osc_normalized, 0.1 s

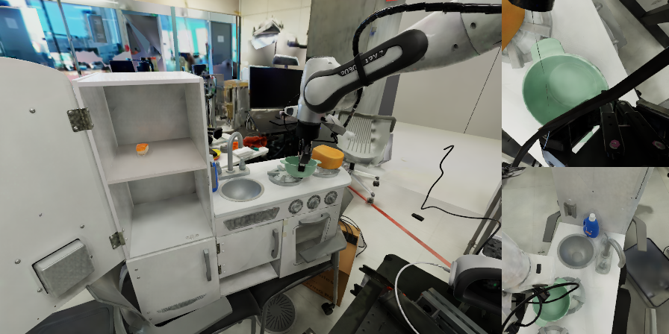R 658 -174 77, 4 3 -100, -67 74 -1, 5. Camera 216 425 426, 69 -58 -43, -64 -77 0

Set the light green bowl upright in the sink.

[0.000, 0.000, 0.000, 0.004, 0.000, -0.003, 0.99]
